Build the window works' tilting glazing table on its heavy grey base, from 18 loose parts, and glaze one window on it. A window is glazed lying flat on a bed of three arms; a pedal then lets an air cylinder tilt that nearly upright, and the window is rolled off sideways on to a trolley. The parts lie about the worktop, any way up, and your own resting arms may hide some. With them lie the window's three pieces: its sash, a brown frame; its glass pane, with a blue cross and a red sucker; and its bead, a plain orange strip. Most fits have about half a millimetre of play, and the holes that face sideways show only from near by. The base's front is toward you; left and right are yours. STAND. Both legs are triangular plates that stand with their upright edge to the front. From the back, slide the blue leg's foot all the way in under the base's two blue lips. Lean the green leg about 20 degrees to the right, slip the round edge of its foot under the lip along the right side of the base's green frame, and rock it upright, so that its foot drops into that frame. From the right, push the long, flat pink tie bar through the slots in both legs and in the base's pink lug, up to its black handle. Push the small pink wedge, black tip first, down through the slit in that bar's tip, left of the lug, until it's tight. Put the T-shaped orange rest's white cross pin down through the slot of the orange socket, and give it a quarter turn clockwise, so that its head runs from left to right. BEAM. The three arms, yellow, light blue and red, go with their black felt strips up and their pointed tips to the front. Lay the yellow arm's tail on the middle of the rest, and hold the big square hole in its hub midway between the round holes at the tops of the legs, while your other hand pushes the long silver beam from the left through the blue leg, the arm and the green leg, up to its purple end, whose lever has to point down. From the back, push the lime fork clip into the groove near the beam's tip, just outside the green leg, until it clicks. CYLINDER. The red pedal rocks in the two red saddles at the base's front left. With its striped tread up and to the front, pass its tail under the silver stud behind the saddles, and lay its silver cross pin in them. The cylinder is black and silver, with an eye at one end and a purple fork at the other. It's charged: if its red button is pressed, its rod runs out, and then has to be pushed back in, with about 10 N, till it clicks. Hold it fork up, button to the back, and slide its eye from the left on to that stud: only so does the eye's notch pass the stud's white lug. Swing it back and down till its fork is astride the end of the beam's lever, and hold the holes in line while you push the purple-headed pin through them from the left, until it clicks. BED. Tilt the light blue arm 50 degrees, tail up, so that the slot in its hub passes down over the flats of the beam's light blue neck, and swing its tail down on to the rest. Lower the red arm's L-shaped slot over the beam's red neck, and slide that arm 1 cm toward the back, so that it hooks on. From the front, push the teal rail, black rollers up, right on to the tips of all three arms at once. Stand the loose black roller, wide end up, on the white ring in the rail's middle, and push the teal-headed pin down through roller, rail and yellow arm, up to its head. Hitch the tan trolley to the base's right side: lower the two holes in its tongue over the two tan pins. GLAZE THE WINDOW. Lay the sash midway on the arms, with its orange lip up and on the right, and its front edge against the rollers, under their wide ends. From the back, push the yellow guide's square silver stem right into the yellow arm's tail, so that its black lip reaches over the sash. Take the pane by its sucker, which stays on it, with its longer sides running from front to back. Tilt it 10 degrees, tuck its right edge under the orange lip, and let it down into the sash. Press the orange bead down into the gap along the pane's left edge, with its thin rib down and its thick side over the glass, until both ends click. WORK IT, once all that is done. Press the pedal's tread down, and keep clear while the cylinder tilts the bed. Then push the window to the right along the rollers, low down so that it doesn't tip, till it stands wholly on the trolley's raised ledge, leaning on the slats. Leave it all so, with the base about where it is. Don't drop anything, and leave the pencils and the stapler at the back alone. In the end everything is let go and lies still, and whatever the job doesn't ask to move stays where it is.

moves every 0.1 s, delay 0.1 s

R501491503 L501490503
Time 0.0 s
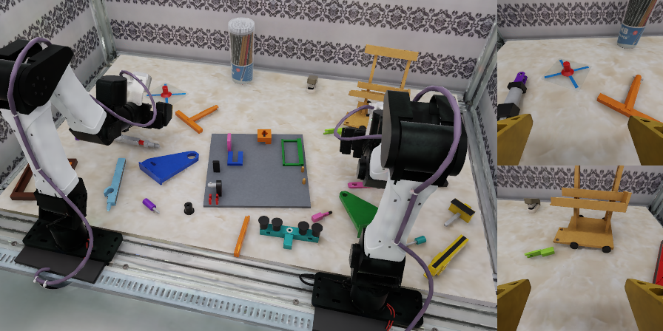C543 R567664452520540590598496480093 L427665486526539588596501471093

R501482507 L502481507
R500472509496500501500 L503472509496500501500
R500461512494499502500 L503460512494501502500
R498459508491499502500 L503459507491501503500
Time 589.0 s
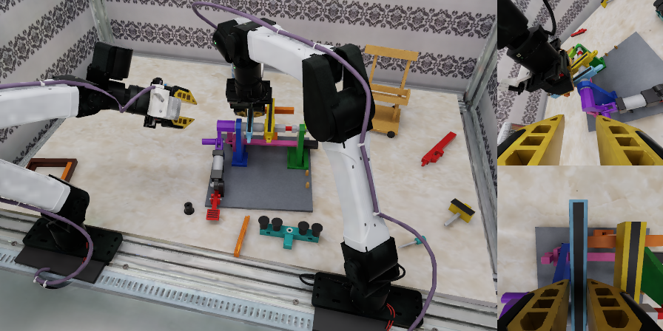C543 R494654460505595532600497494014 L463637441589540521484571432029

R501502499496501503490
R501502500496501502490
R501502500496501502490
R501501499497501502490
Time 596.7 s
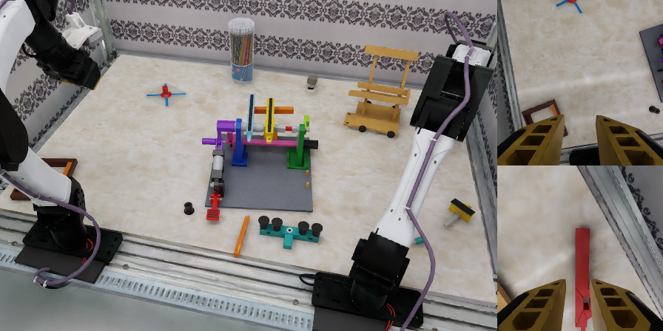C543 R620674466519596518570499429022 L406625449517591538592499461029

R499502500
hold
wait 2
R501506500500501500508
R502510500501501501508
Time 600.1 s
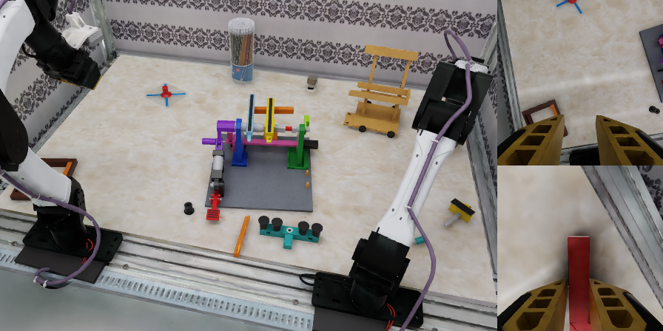C543 R622684467518596519569502428018 L406625449517591538592499461029

R499480499 L518496511499501502515
R498470498 L529493517499499504508
R498461496 L534491523499495505500
R498462495 L527492523500492505500
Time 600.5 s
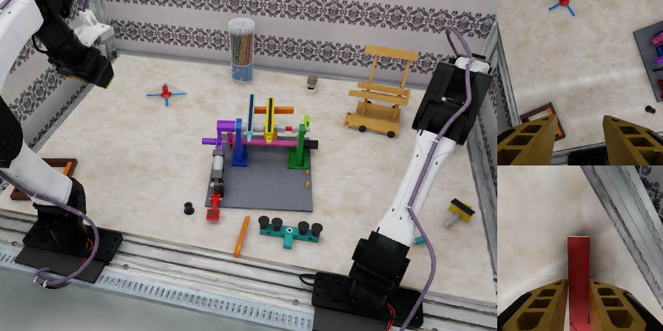C543 R622681468517597519569502428018 L415624451516592536590501457043

R498455498502500498490 L527492521501490504500
R499445504505500496490 L529492518503490504500
R500437509508500495490 L535491517503491504500
R497431511511500495490 L537492515504492503500
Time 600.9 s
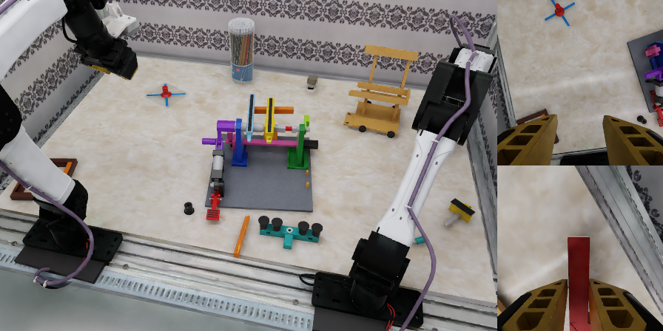C543 R622674469517596521569503427018 L426621455511592538592505460043

R493429511513501495490 L537493513505493503500
R490425511514501495490 L538494510505494503500
R491431509513501495490 L526495510504495502500
R487426514516501495490 L527495508505495501500
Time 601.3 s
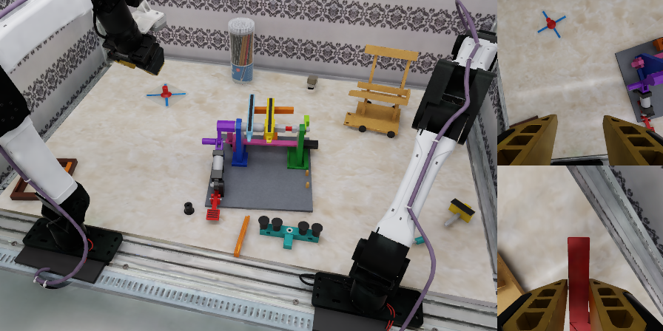C543 R622667471517595525567507426018 L438620457509591541592508461043

R482425515517501496490 L531495505505495501500
R478421518520501497490 L541493503506497501500
R482430515517500496490 L531496504505497501500
R480429516519501497490 L527498502505496501500
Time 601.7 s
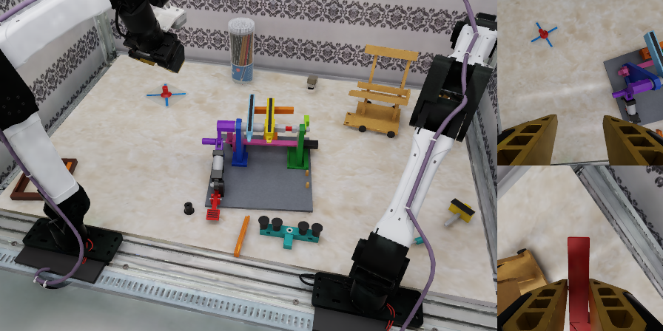C543 R617655475517592535565516426018 L450618456510589545592509461043

R479429519521501498490 L530497499506496501500
R476426523525501499490 L541495496507498500500
R481434520522501497490 L531498499505498500500
R479435521523500498490 L528499498505496500500
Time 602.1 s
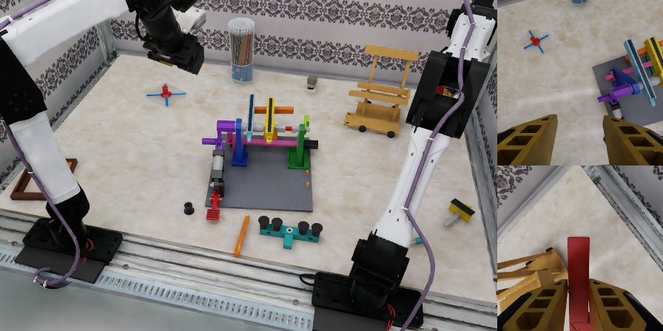C543 R611646479514588545563527427018 L461617452511587548591510460043

R477437522524500499490 L530497495506496499500
R473437524526500500490 L539495491507497498500
R469433525527499501490 L542497486507498498500
R466429526529499502490 L539498486507497498500
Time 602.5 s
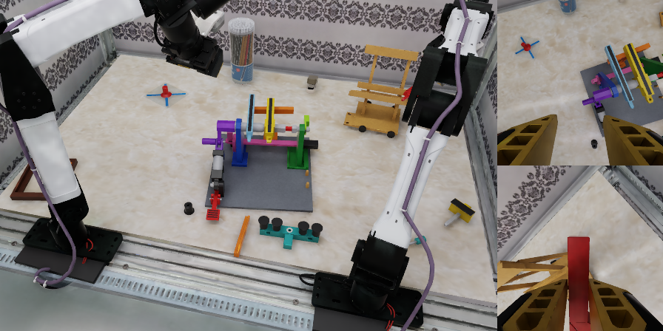C543 R604640483510583555560539430018 L471616448515584552591509460043

R476435520525499499490 L525500493506496499500
R476436518525499500490 L525499492506497499500
R473437517526498501490 L528498489507497498500
R466437516527497503490 L536498481507499497500
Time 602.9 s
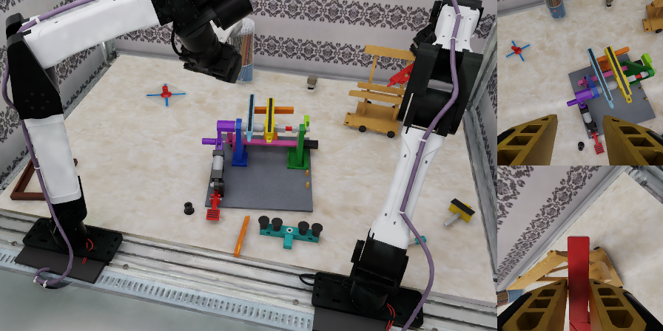C543 R597634488506575566556552435018 L480615443517581556592507461043

R461434517528496504490 L538500477507500497500
R471435515525496501490 L525500488505498498500
R468434512526496502490 L523500489506498498500
R464435509527495504490 L525499485506498497500
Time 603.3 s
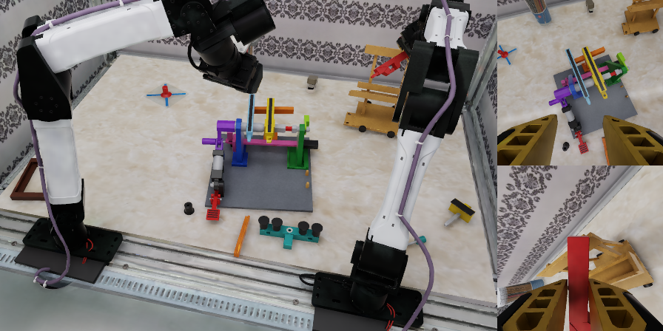C543 R588630492498567574552564443018 L489614435522579558591505458043

R463439506526495505490 L525500484506499498500
R457435506528493506490 L525501482505500498500
R454434504529493507490 L521502486505499498500
R459436502527493506490 L517501489505498498500
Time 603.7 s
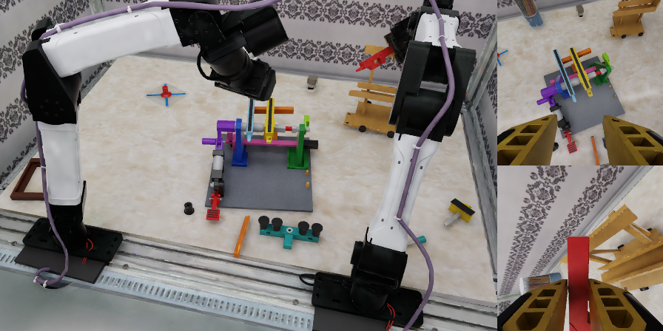C543 R577628492488558580546575452018 L495614427526576559590503456043

R456436498527492507490 L516501489505499499500
R455436495528491508490 L516502491505499499500
R458440492526492507490 L515502493505499499500
R455440489526491508490 L513503494504498500500
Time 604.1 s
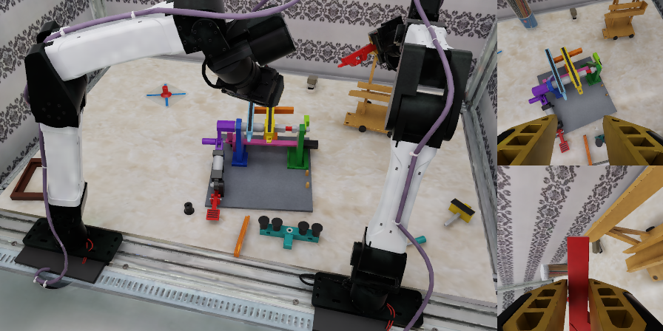C543 R565625490477548585537585462018 L498613423529575560589501455043

R454440486527490508490 L513502494504498499500
R456443484526490508490 L512502495504499500500
R456443480525489508490 L510504496504499501500
R455444477525488508490 L510504497504499501500
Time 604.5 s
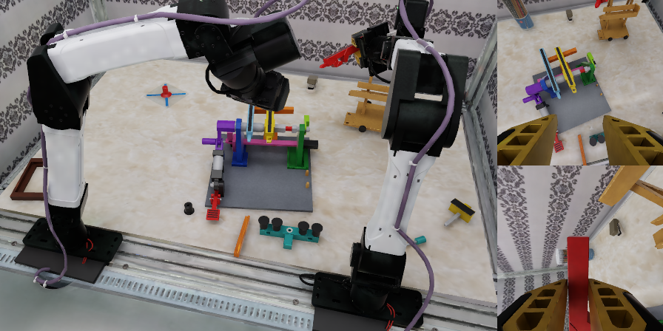C543 R553624487466537586529592472018 L501613420531573560589499455043

R456446474524488508490 L509504497504499501500
R456449471524488508490 L508504498504499501500
R457451468523488509490 L507503500504498501500
R458453465523487509490 L507503502504498501500
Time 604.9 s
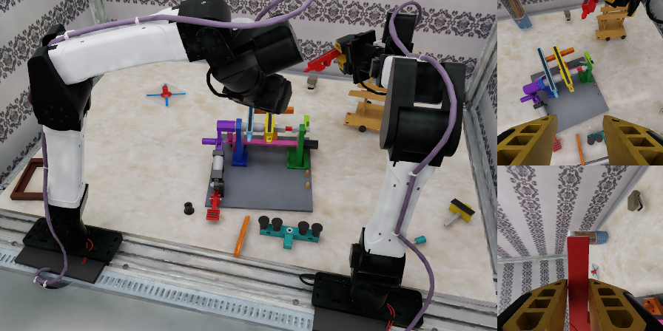C543 R543623481455529584520596478018 L501613419532573560589499454043

R460455462522487508490 L507504503504498502500
R461458460521487508490 L507504502503499502500
R463460459520488507490 L506504502503499502500
R465464458519488507490 L504505501503499502500
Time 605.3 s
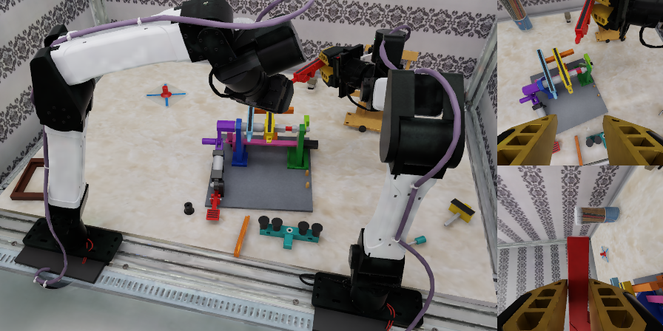C543 R531625470442519579509598484018 L503613419531572562589500455043

R467467458519488506490 L501502501
R475466465518491504490
R477466467518492504490
R480466469518493503490
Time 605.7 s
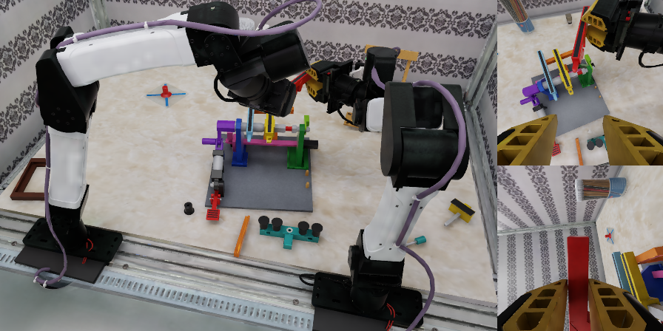C543 R524627461434513574503599485018 L503614419530571564590501456043

R483467472517494502490
R485468474517494502490
R487468476517495501490
R488470477516495501490
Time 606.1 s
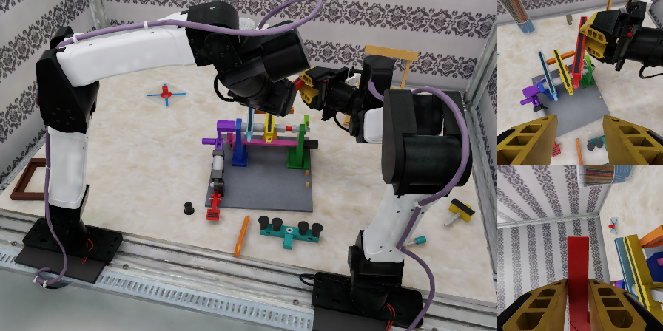C543 R520627456430510571500599487018 L503614419530571564590501456043

R489469478516495501490
R490469480516496501490
R490470480515496500490
R491470482515497500490
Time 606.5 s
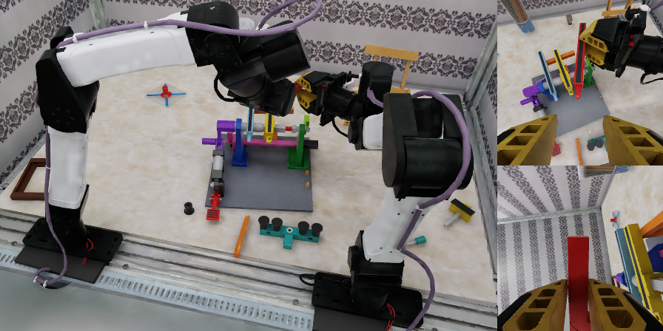C543 R518628453428508569498599487018 L503614419530571564590501456043

R491470482515497500490
R491472481515497500490
R492473482515497500490
R494472485515498499490
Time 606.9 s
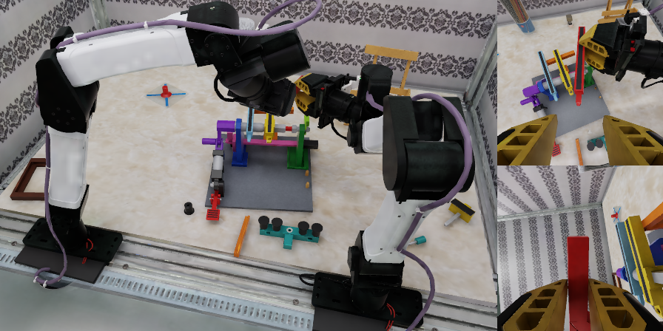C543 R517628450426507567497599487018 L503614419530571564590501456043

R495470487515499499490
R495470488515499499490
R495471488515499499490
R495472488515499499490
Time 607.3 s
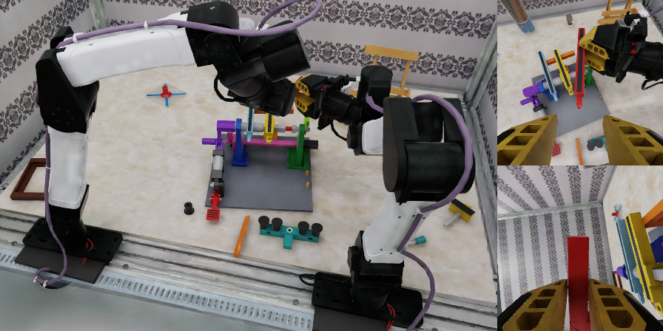C543 R516627450426506567497599488018 L503614419530571564590501456043

R497474490514499499490
R499479494511500499490
R500488498507500499490
R500496499503500499490
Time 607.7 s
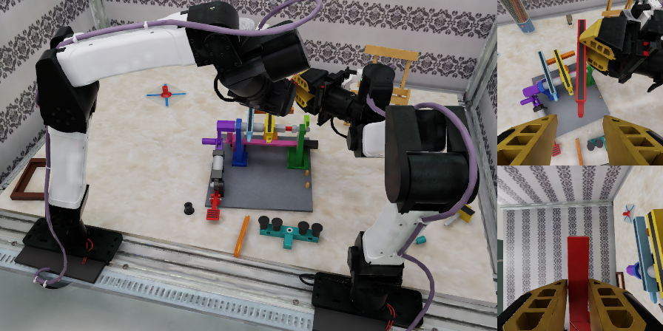C543 R516620447425498567497600499018 L503614419530571564590501456043

hold
hold
hold
hold
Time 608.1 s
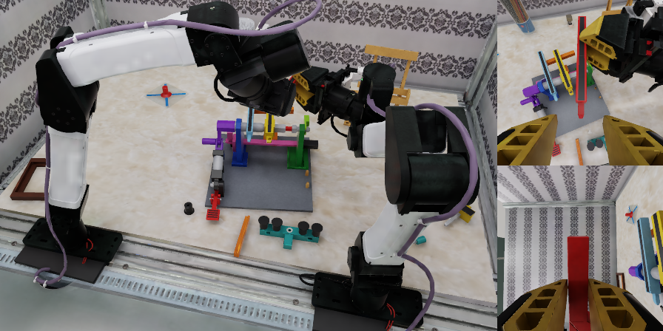C543 R516620447425498567498600500018 L503614419530571564590501456043

L502506505
L505510510499500501500
L505510509
L507514511
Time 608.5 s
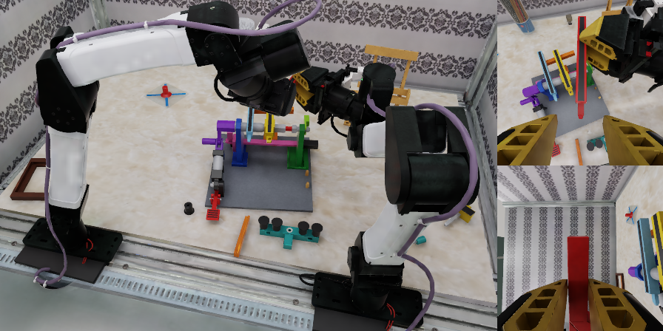C543 R516620447425498567498600501018 L503614420530571564590501456043

L509516510
L510517509
L509516508
L508516508
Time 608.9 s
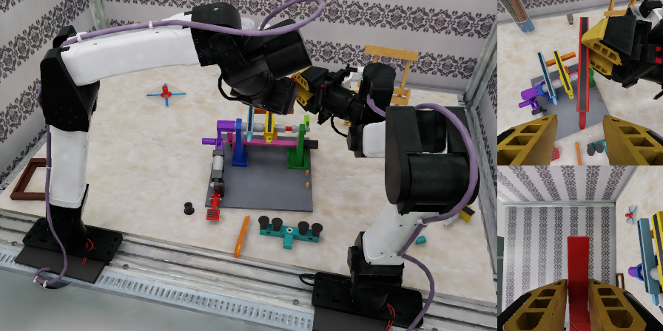C543 R516620447425498567498600501018 L504616423530571563590501457043

L507516508
L507514508
L507513508
L506511506
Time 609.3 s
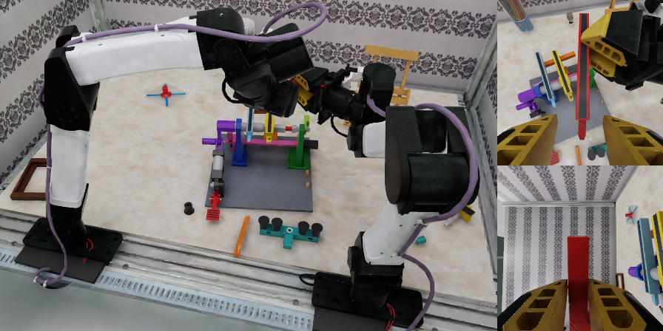C543 R516620447425498567498600501018 L505618424529572563590502457043

L505509504
L504508503
L504508503
L503508503
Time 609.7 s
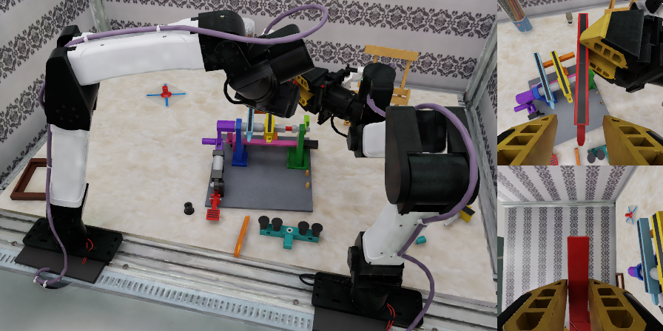C543 R516620447425498567498600501018 L506619425530572563590501457043

L503507503
L502505502
L502502501
hold
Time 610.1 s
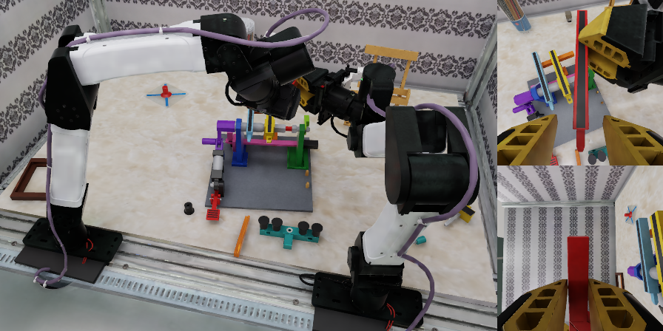C543 R516621447425499567498600500018 L506621426530572563590502456043

hold
hold
hold
L499499500500500501460
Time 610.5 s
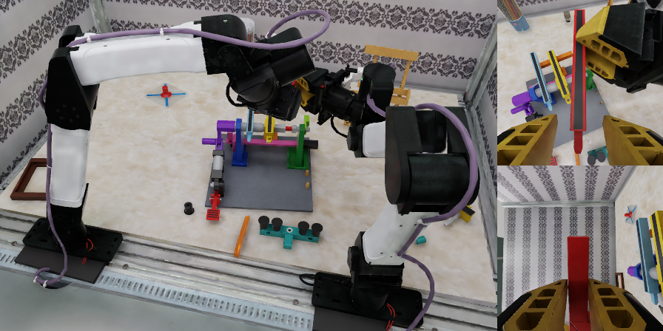C543 R516621447425499567498600500018 L507621426530572563589502455043

L499499500500500501460
L499499500500500500479
L500499500500500500487
L500499500500500500487
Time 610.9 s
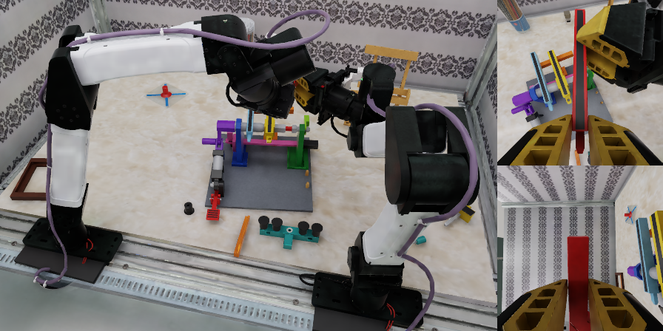C543 R516621447425499567498600500018 L507621426530572563589502455014

L500499500500500500487
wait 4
R501500501500500500514
R502501502500501500512
R502501502500501500510
R502501502
R502501502
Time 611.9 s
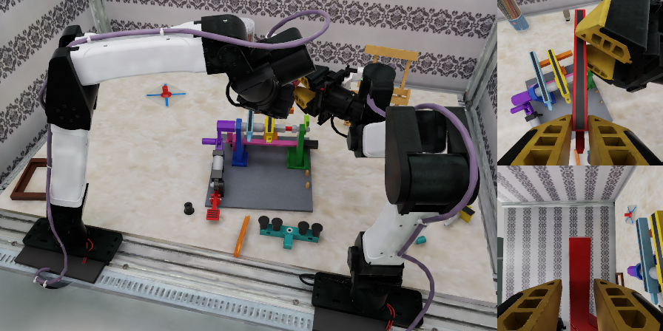C543 R516621447425499566498600500030 L507621425530572562589502455014

R502501502 L499498501
R509501495
R516502488
R521503481499500500500
R521503478
R515504483 L503505505501496500490
R511506489497499500500 L506511509500492500490
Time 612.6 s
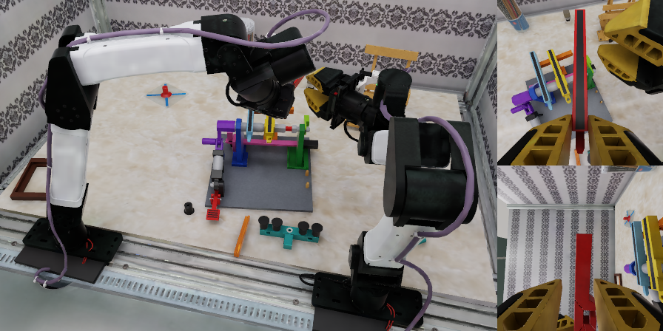C543 R523619442427497568499600503030 L507621425530572562589502455014

R511508500497502496500 L510523517500485499490
R514508507497506493500 L510533522501479498490
R511508508497505494500 L505526518501482498490
R517507515498509489500 L504525517502482497490
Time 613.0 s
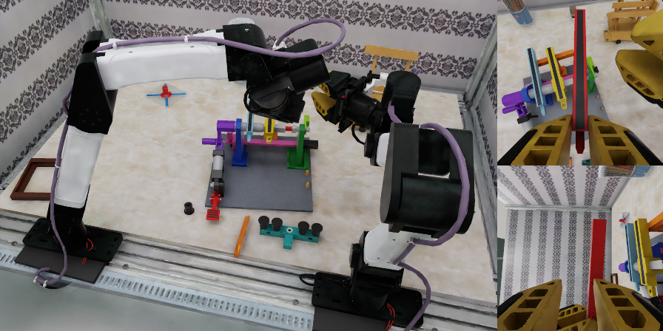C543 R526621442428501570503600502030 L511631430520573565594503467014

R525507521500513484500 L504521517502482496490
R533509523499517479500 L505522519503482495490
R536512521498517476500 L504526519503483497490
R537514516496516474500 L501525516503486499490
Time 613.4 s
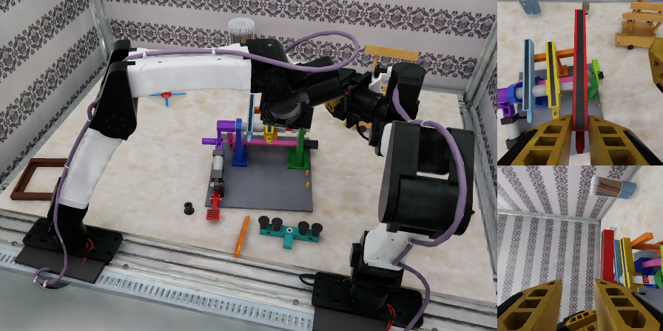C543 R533622447438510577519598502030 L514638435513572568598500481014

R538515512495515473500 L501519513503488498490
R537514507493513472500 L499514509503491499490
R535514502492511472500 L498512506503493499490
R533513497491509472500 L498511504503495499490
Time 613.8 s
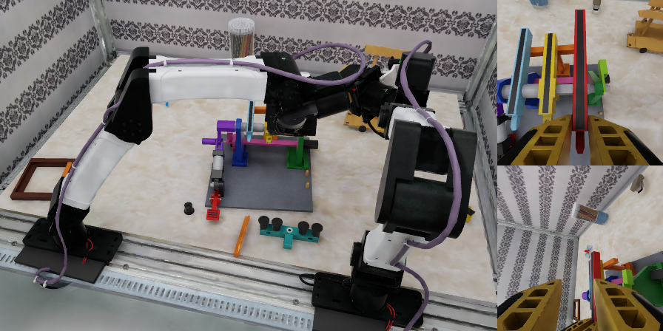C543 R543624451453526584543590496030 L515644438508572569599499489014

R532513492490507472500 L498511504503496499490
R530513487489505472500 L497511503503497500490
R529512484488504472500 L497511503503497500490
R527511480487502473500 L497508503503497500490
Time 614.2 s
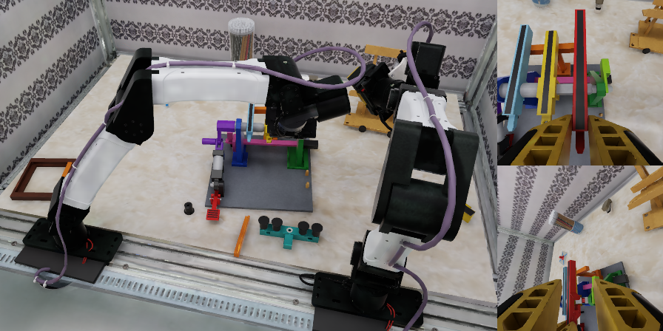C543 R551627449467542584564576487030 L515645438507572569599500490014

R526510476486500473500 L498506503503497500490
R525509472484498474500 L497505503502497500490
R523509469483497474500 L497506502502498500490
R520508465482495475500 L498506502
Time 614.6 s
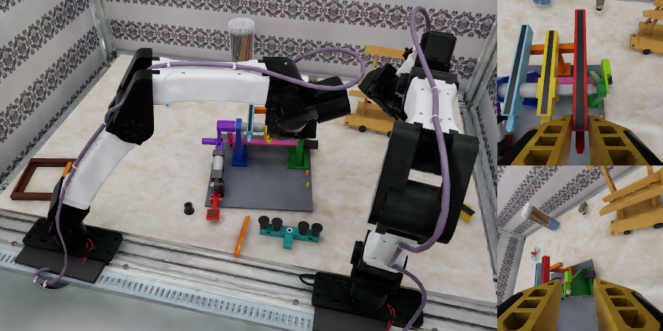C543 R558627444478556580579558481030 L515646438507571570600499491014

R518508462481494476500 L498504501
R516507458480493477500
R515506456480492478500
R513504454480491480500
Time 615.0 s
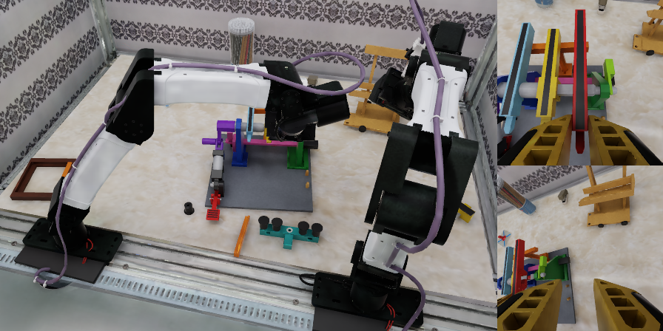C543 R564628435490572569592533479030 L514647439506570571600499492014

R512502453480490482500
R509499456481490484500
R506498459483491487500
R503500468486493491500
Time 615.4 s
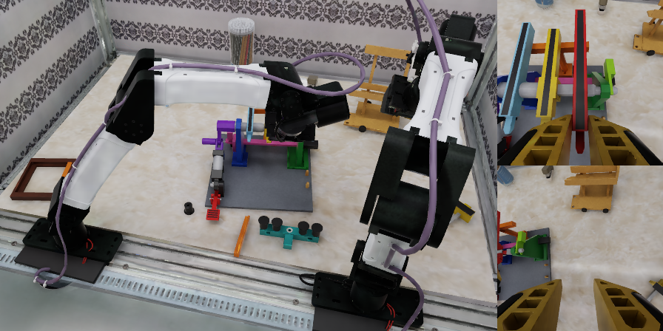C543 R567627425498582558598514485030 L514647439506570571600500492014

R502500471487494493500
R501500474488495494500
R502499478490497495500
R502499479491497496500
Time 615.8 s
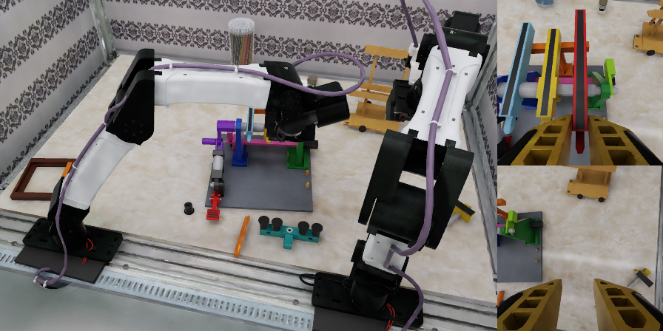C543 R568626419500586551599506490030 L514647439506570571600500492014

R501499480492498497500
R501498482493498497500
R500498482493498497500
R500497482493498497500
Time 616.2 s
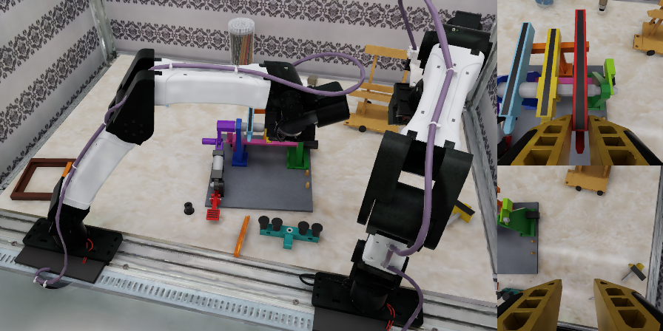C543 R568626417502588548600502492030 L514647439506570571600500492014

R501497482493498498500
R501497483493498498500
R500498485494499499500
R499499488495500499500
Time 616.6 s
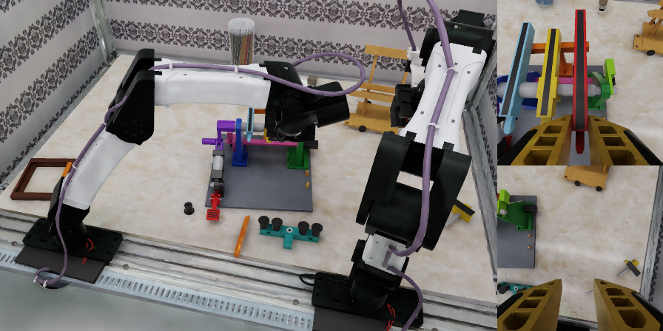C543 R569626414503589546600500495030 L514647439506570571600500492014

R499500489495500500500
R499499490496501500500
R499499490496501500500
R499499492496501500500
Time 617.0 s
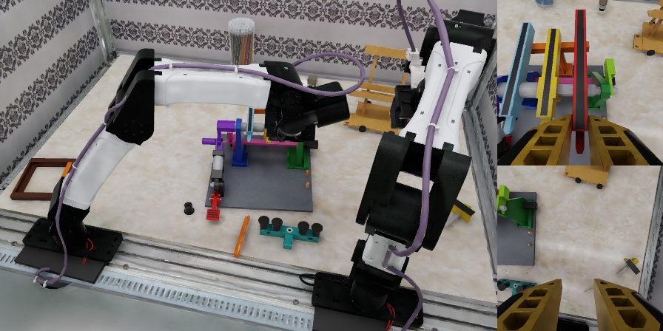C543 R568625413503590544600500495030 L514647439506570571600500492014

R499500494
R500501497
hold
hold
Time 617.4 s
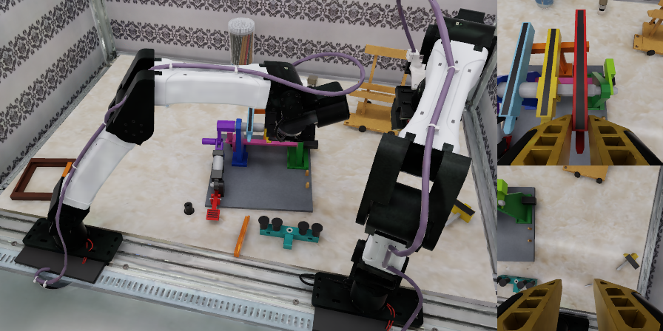C543 R568625411503591542600499494030 L514647439506570571600500492014

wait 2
L501500499500500502490
L501501498501500504490
L501502498501501506490
L500504500502500509490
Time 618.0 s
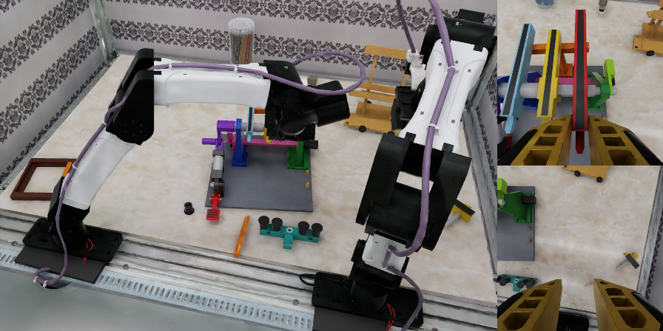C543 R568625411503591542600499494030 L514645439506570571600499492014

L500510501502500510490
L501514501502500510490
L500517499501500509490
L500516499501501507490
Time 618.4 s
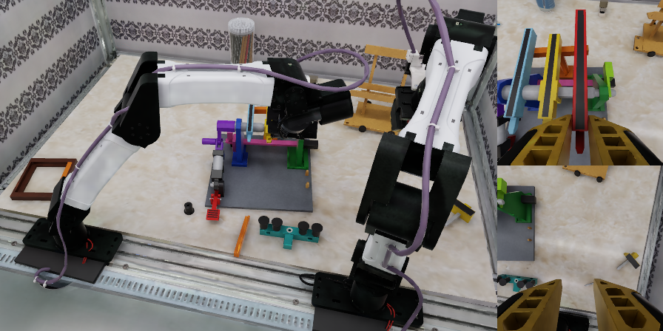C543 R568626411503591542600499494030 L515646439503570571600504492014

L504513498501501505490
L507512498501501503490
L506512498
L505511499501501501490
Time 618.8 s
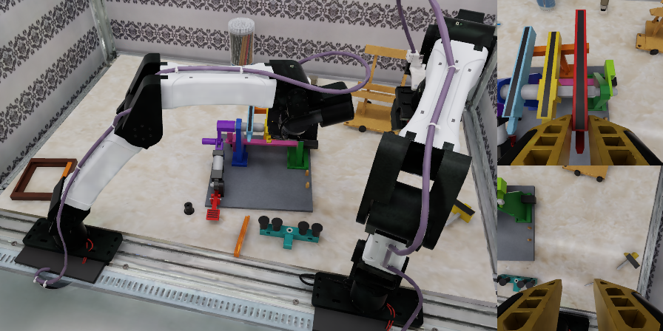C543 R568626411503591542600499494030 L515647439502570571600504492014

L505511499500501500490
L505511499500501499490
L505508499
L505505499500501497490
